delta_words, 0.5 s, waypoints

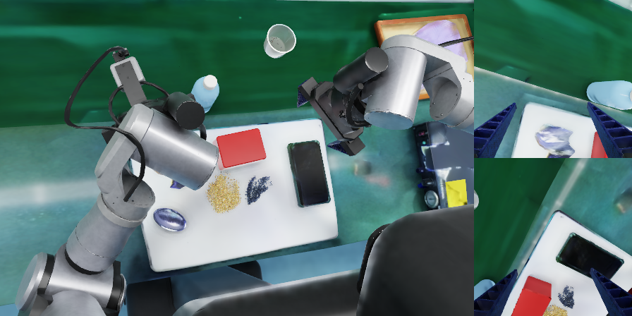R 368 739 211, 9 99 9, 64 1 -77, 103. L 22 751 215, -7 89 45, 89 -15 43, 103. Camera 850, 25 95 17, 97 -26 0

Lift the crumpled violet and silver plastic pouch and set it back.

R right 66 up 24 away 22 tipaway 2 ccw 8 tipright 3 open 1 L right 58 down 46 near 86 tipnear 25 ccw 11 tipright 7
